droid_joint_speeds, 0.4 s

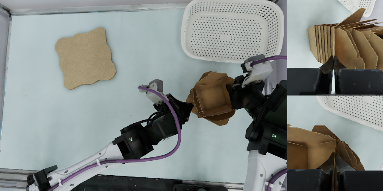R joints -22 90 76 -35 -34 -22, 394 -371 204, 71 31 -63, 29 -95 -15, 1. L joints -61 136 122 -26 -19 -81, 335 -250 162, 65 -49 -59, 19 -65 74, 2. Camera 295 -193 872, 10 13 -99, 2 -99 -13

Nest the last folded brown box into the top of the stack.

[-0.01, -0.01, -0.02, 0.01, 0.00, -0.01, 1.00, 0.00, 0.00, 0.00, 0.00, 0.00, 0.00, 1.00]
